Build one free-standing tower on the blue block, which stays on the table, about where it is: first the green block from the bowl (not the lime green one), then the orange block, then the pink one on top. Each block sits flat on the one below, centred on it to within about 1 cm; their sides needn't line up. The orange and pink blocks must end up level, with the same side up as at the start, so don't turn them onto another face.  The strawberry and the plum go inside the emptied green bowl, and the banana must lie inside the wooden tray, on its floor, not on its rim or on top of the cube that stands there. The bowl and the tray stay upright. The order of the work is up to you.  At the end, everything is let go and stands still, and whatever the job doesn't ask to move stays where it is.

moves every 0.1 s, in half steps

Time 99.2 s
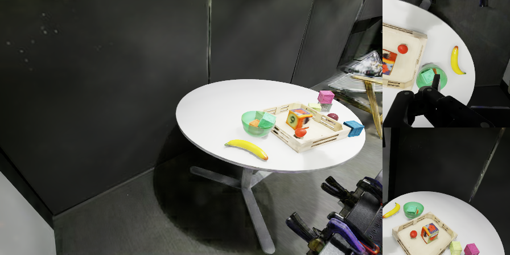C534 R612524370470595507424481438088e665468250

R488520519502498499483
R477540538505494497483
R474544542505494497486
R468554554506492494495
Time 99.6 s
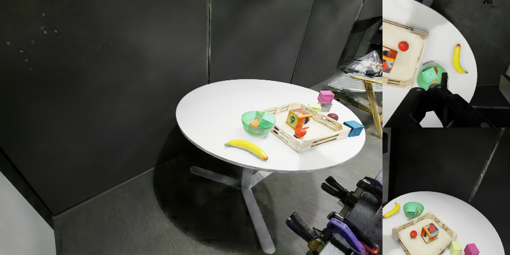C534 R610528373471595508424482437070e663466253

R465558560507490496500
R463564568508488495500
R472550553507490496500
R473552555507490496500
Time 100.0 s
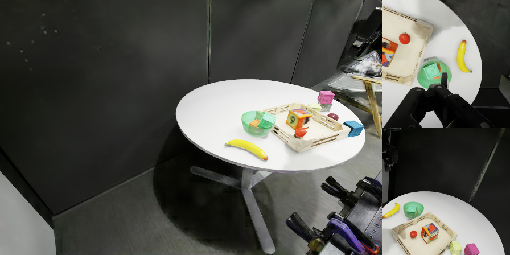C534 R605537381473596510426486434071e660462261

R471552559508490495500
R465558565508488495500
R473548550507490496500
R470552554507490496500
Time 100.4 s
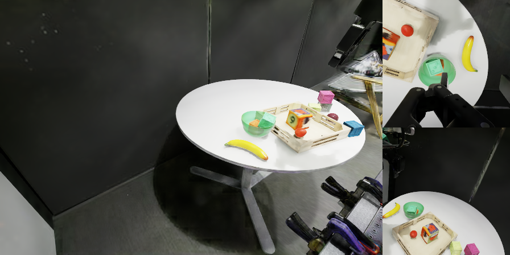C534 R600545389476596512429491431071e656458270

R469552560508490495500
R464556567510488496500
R471544556507490496500
R470548557505490497500
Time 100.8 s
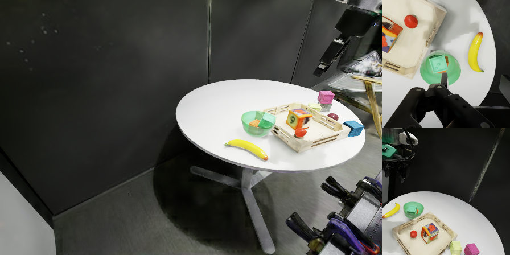C534 R596553395478596514432495427071e651456279

R468552562508490497500
R463558568508490497500
R470548557508492497500
R470554557507492496500
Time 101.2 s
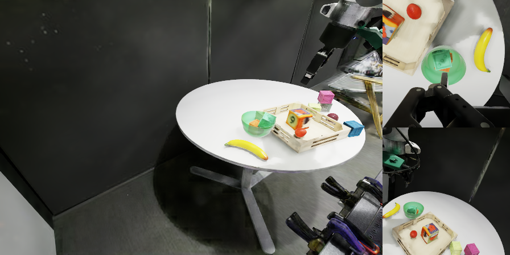C534 R592561402479596517434499424071e644454288

R469558560507490496500
R468566565508490495500
R475552554507492496500
R476560555507492496500
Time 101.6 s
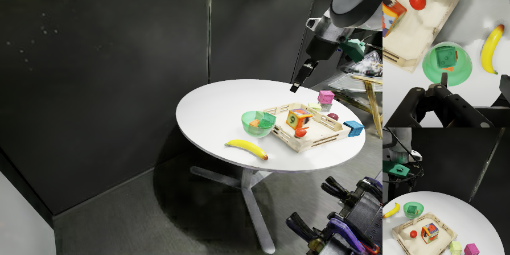C534 R588570408481596519437503422071e636454297

R474564556508490495500
R472572560510488496500
R479558549508490495500
R479564549508492495500
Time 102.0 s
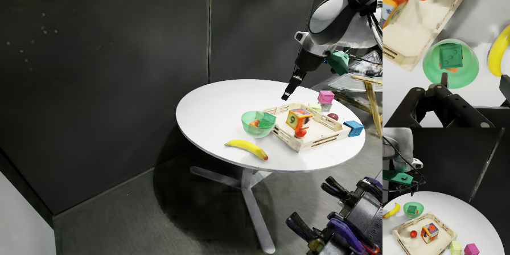C534 R585580414481596521441506420071e627456305

R477568550510490494500
R475572551510490494500
R478562544508492495500
R481558541507492496500
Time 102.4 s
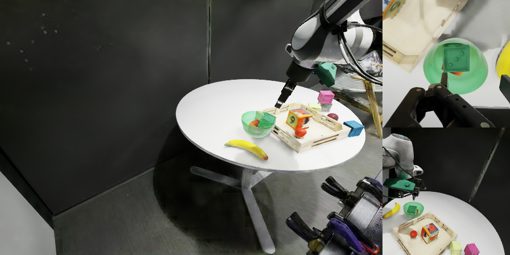C534 R583590418483596524444510418071e618460313

R485550536507494496500
R488542534506494498500
R490536530506494498500
R491530527506494498500
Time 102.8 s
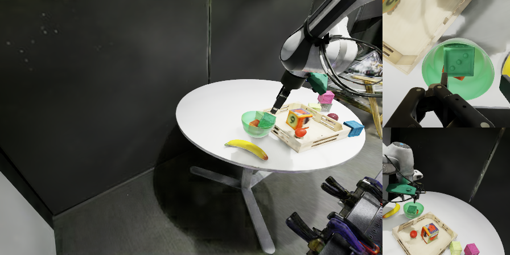C534 R581596421484596525447513416071e613463318

R493524526504496500500
R493520523
R494516520504498500500
R494516520504496500500
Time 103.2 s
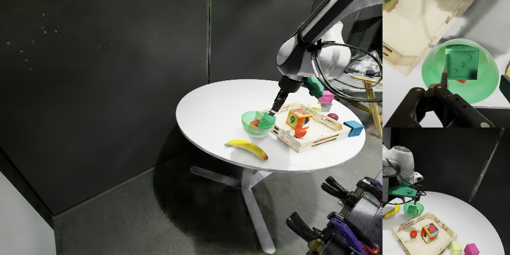C534 R581600422485596525448514416071e611465321

R493516519504496500500
R493512516
R495506515
R497502514
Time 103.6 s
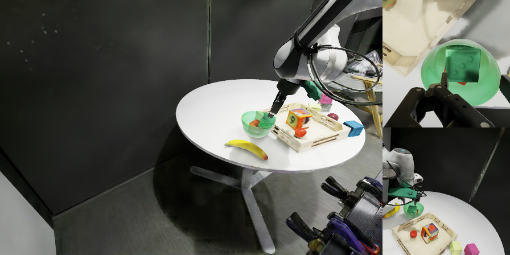C534 R580602423485596526449515415071e610466322

R497498514
R496498512
R497498511
R496498509
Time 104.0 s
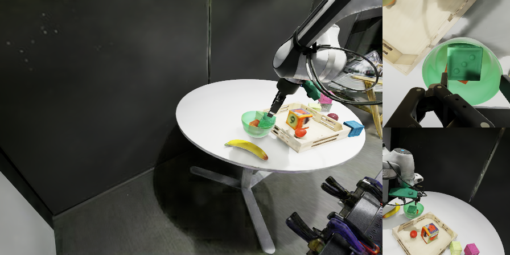C534 R580602424485595526449515415071e610467323

R499500506
hold
hold
hold
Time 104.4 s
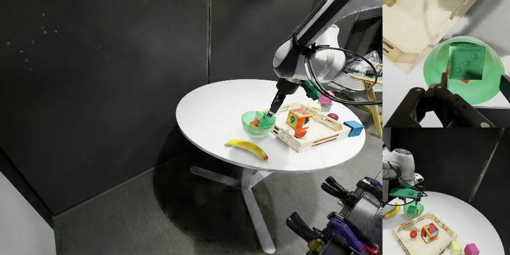C534 R580602425484595527449515415071e610467323

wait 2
R494524509
R491544515501500502500
R488558522
R491552520
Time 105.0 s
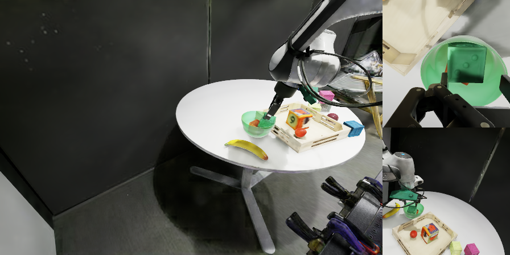C534 R578607426483595527449515415071e608469326

R494546520
R493538519
R492532517
R492526514
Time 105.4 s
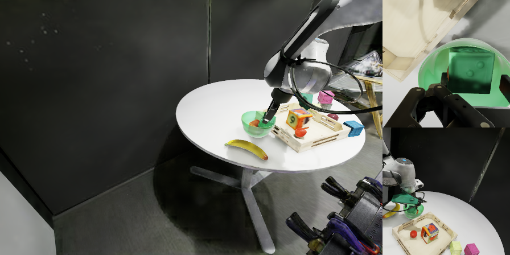C534 R578613428484595527449515415071e606473331

R495524510
R495520510
R495520508
R496518509
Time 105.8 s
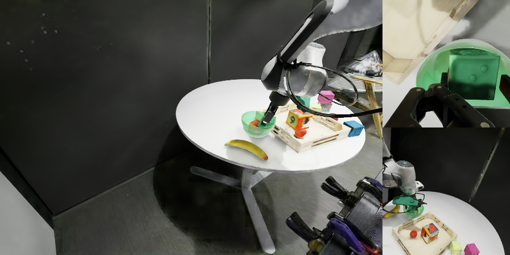C534 R577616429484595527449515415071e605476333

R495516508
R497510507
R498504504
hold
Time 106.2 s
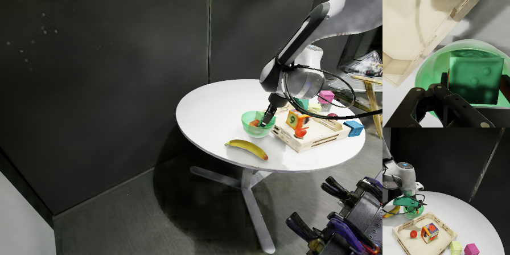C534 R577617429484595527449515415071e605477335

hold
hold
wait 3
R500500500500498500460
R500500500500498500460
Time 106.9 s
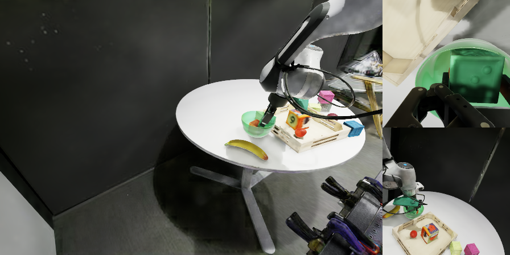C534 R577617430484595527449516415063e605477335

R500500500500500500462
R500500500498500501471
R501500497498500501480
R501500497498500501481
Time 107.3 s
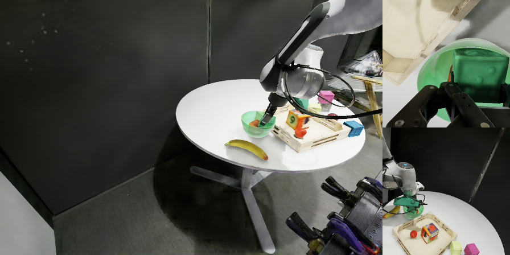C534 R577617430483595527449516415048e605477335

R501500497498500501481
hold
R494468502
R487436506
R499394510494506499490
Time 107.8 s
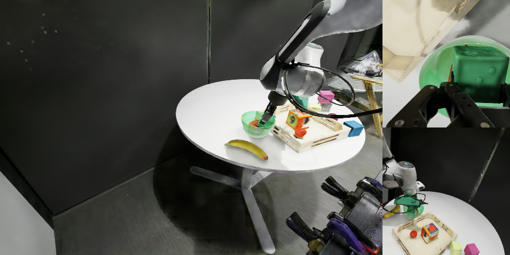C534 R576614431483595527449515415048e606476334

R513360509492514498490
R543372501489518497490
R568398492489520497490
R590430486489520497490
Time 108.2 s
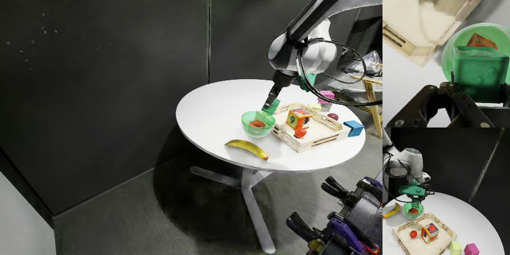C534 R581598435485596526444513418048e608469326

R574460479491514496490
R577480475490514495490
R578488474488514496490
R591490476488516496490
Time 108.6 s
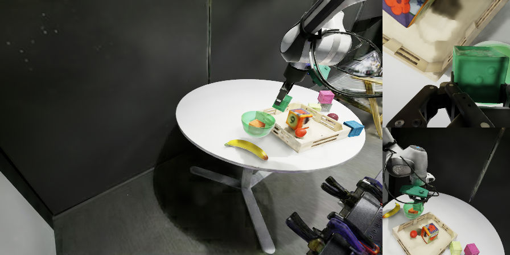C534 R592595434488597523439511422048e612467324

R576490478491514496490
R580490478492514498490
R582492477492514498490
R591496476489514497490
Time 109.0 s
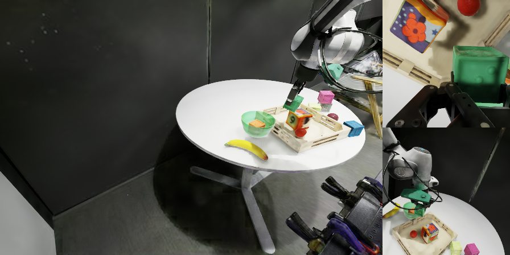C534 R604596434490597520434509425048e615466325

R574494479491512496490
R577494480491512496490
R582494479491512496490
R590498478491514496490
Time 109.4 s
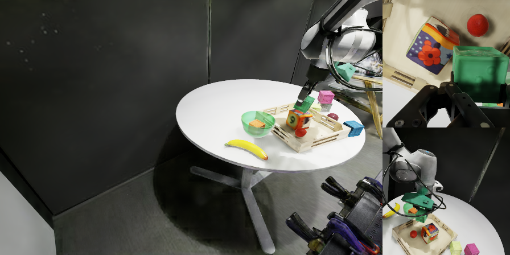C534 R616597433492598517429507430048e617466326

R575496481492510498490
R578498481492510498490
R583498481491510496490
R593500482491512496490
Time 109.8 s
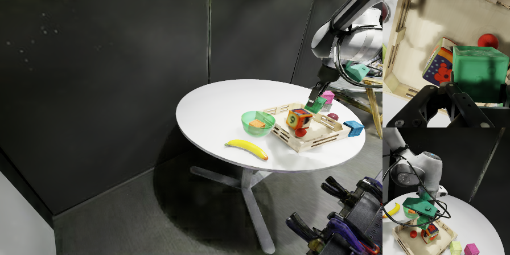C534 R628598432493599515425505434048e620466327

R575500484491508496490
R579502486491508496490
R582504488490510495490
R595506492490512495490
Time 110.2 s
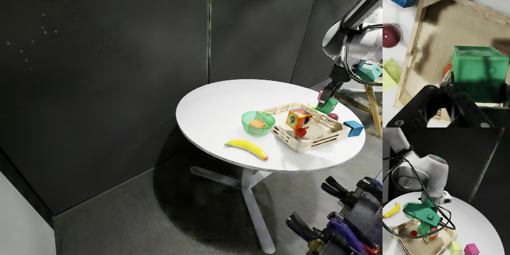C534 R639598430494599512421503438048e623466328

R578504496491510494490
R582506498491510494490
R584508499490510495490
R595510497489510493490
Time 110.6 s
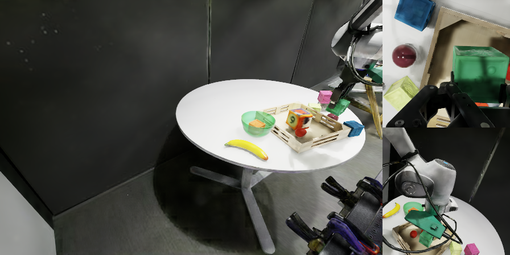C534 R650600429495599509418501443048e625468330

R579506498490508495490
R582510498490510495490
R584512499490510495490
R587514499490510495490
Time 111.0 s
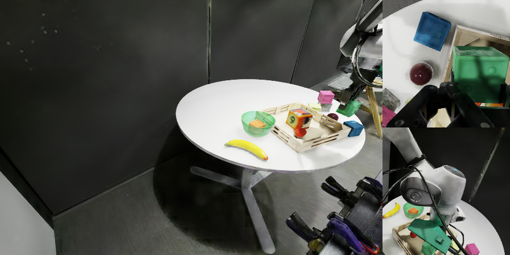C534 R662602428497600506415500448048e627470334

R578512500491510494490
R567518501492508495490
R550520501492508495490
R542522502493506497490
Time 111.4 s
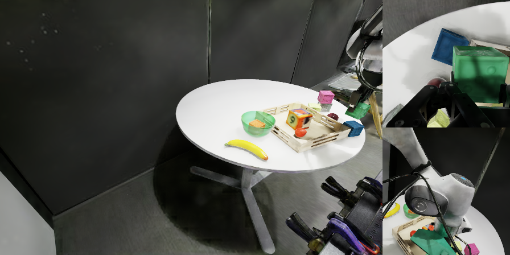C534 R672605427499600503413501451048e629473338

R534522505493506497490
R529518505494506499490
R524514504494504499490
R521510503
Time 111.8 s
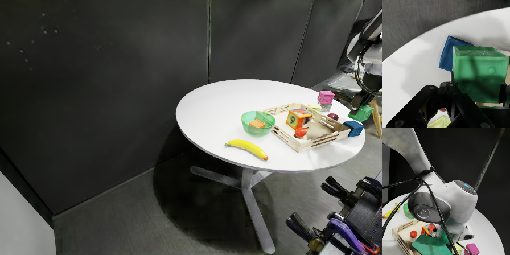C534 R676608427500600501412501453048e629475341

R519508504497504499490
R518508505
R517506504
R512504504
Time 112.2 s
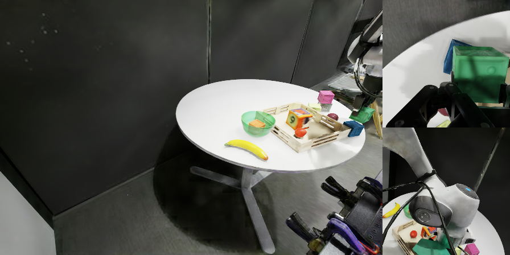C534 R678610427500600501411500454048e630477342

R508500505
R503498505
R502496506
R502496506
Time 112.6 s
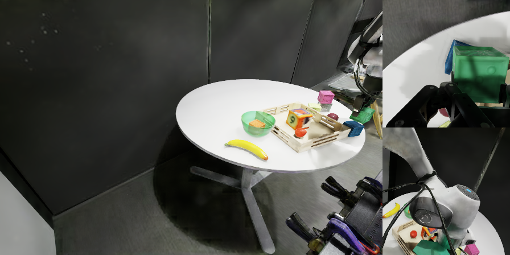C534 R678610428500600501411500454048e630477343

R502496503
hold
hold
hold
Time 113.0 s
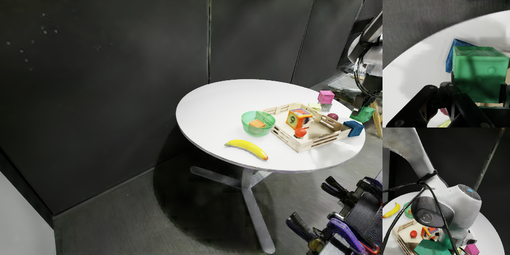C534 R679610428500600501411500454048e630477343

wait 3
R500516504
R499530510
R499538510
R500542512
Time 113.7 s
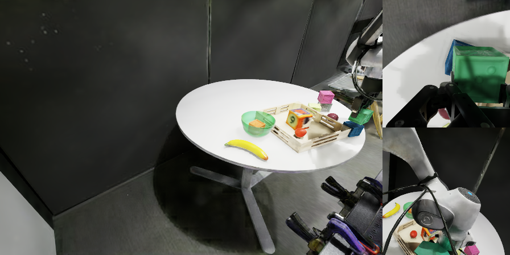C534 R678613428499600499411499454048e630479345

R502534511
R504524510
R505514511
R505508511
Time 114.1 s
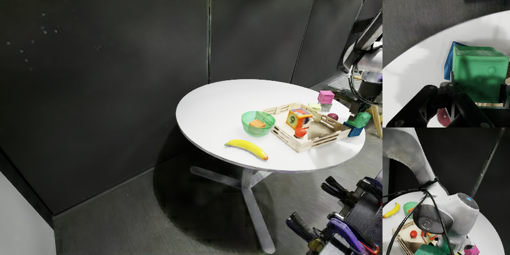C534 R678617428499600498411498455048e630481347

R502504511
R502504511
R503502508
R503502508
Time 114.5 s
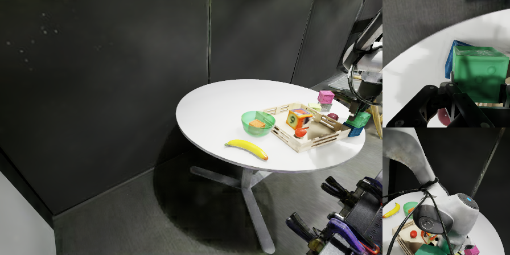C534 R678617429500600499411499455048e630482347

R503504505503500498526
R501504502502500499526
R500502500500500500526
R499502498500500500518
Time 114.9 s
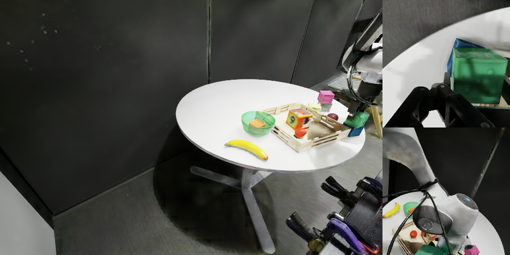C534 R679617430500600500411500455069e630482347

R499500498500500500509
R501502497
R501468497
R501434497
R480396498
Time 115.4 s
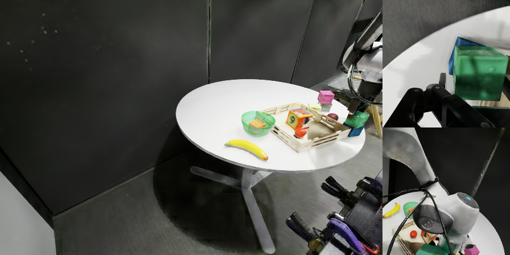C534 R679615431501600501411501455074e630481346

R458364493498498501500
R424380489
R404408483494498502500
R396440473493500500500
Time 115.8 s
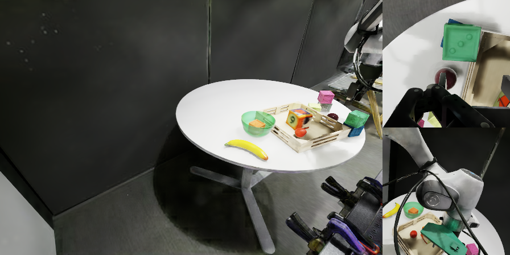C534 R670599434500600503412501453074e628474339

R423468468492500498500
R426482469492502498500
R427488470492502498500
R417486474493502497500
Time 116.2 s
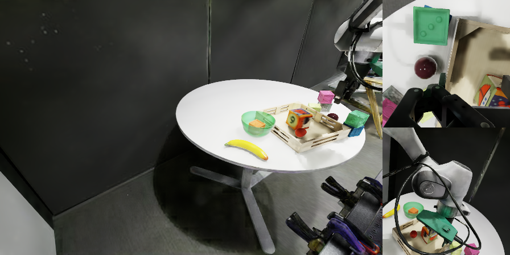C534 R658598434499600502412500452074e625471336

R430486475494502499500
R424488477
R422490478494500499500
R414492481
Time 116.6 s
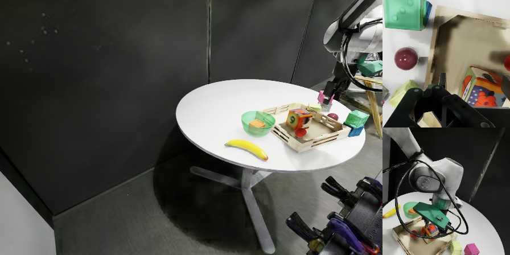C534 R646598433499600501413500451074e621471334

R432492482
R427494482
R424494481498500497500
R417496484
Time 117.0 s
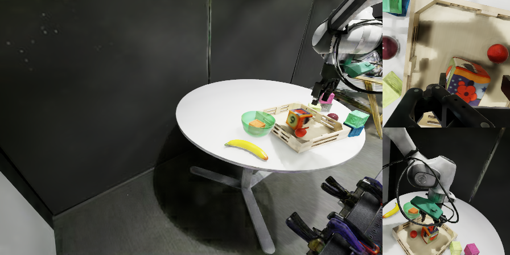C534 R634599433498600501413499450074e618471333

R433494483
R431496484
R428496486
R420498489497500495500
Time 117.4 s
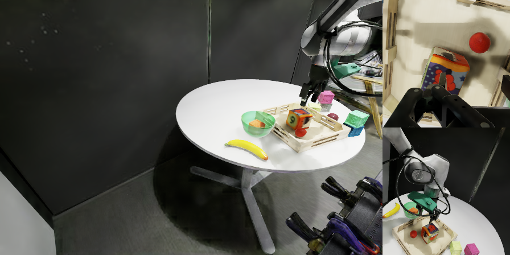C534 R621600433498600500414498450074e615471332

R437496490
R433498495
R431498499498502494500
R422502500498502494500
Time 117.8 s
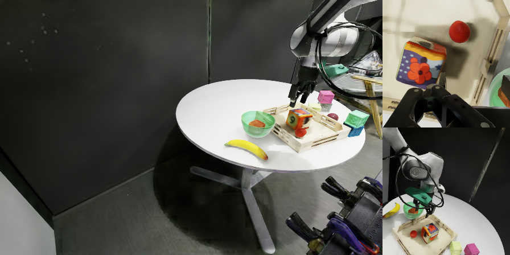C534 R609600432497600500414497449074e612471331

R439502501498502494500
R436506503499500491500
R432508505499500491500
R422510507499500491500
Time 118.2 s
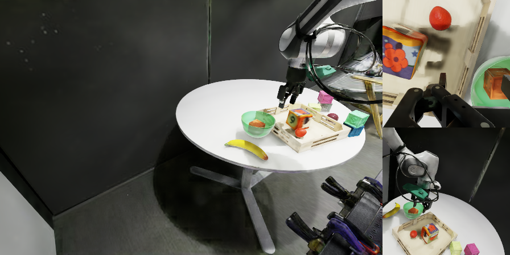C534 R598600432497600500415497448074e609472331

R438510506499502491500
R436514507497502492500
R434516508497502492500
R429516507497500492500
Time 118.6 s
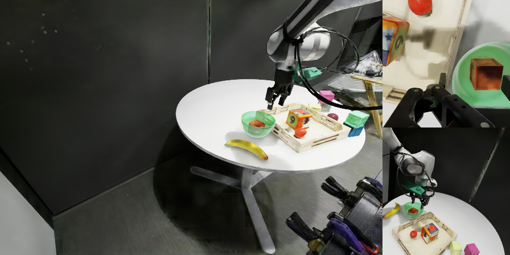C534 R586602433497600501415498447074e605475332

R439514505497500492500
R448520504497502492500
R460524504497502492500
R469526503496502493500
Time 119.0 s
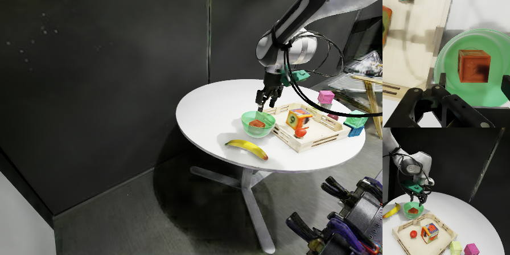C534 R577605433497600501416498446074e601478333

R473526503496502493500
R478522502497504495500
R481518503497504495500
R482514502498504494500
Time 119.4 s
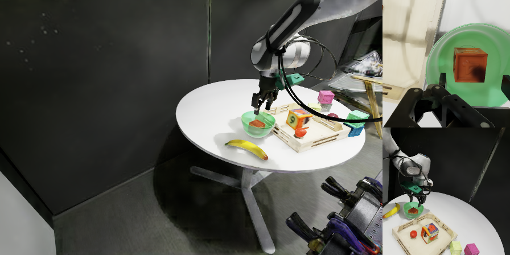C534 R574608433498600500416499445074e599480335

R482512502500504496500
R482512502
R484512501
R487508501
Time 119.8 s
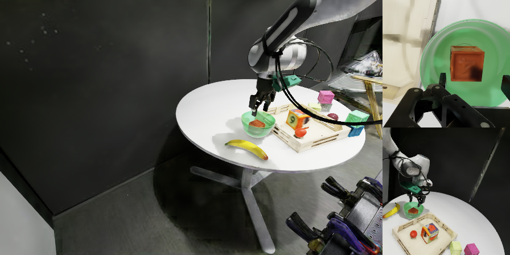C534 R572610433499600500416499445074e598481335

R492506503
R494504502
R497502502
hold
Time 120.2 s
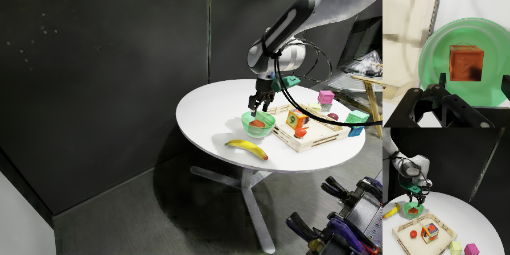C534 R571610433499600500416499445074e598482335

hold
hold
hold
hold
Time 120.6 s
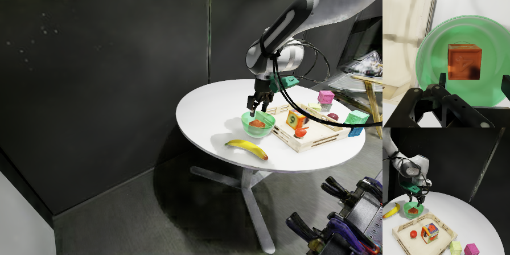C534 R570611434499600501415500447074e597482335

R507498500
R506498498
R505498497
R502498496
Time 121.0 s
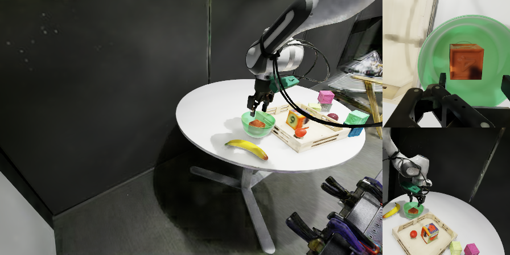C534 R571611434500600501415500447074e597483335

R502498496
R502498496
R502498496
hold
hold
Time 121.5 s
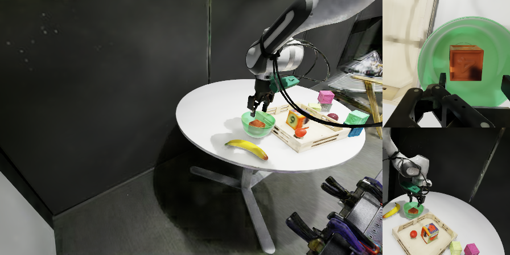C534 R571611434500600500415500447074e596483335

hold
hold
R499528498498498501500
R496552498498496501500
R496568498
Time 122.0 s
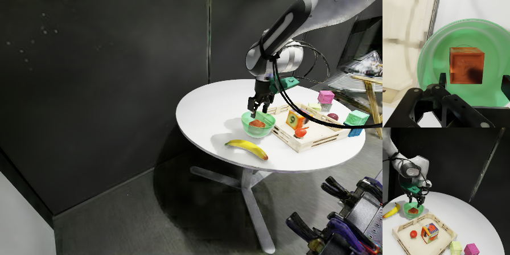C534 R571613433501600499415501447074e596484336

R493564500
R491560508502496503500
R490552514503496505500
R491546515504496507500
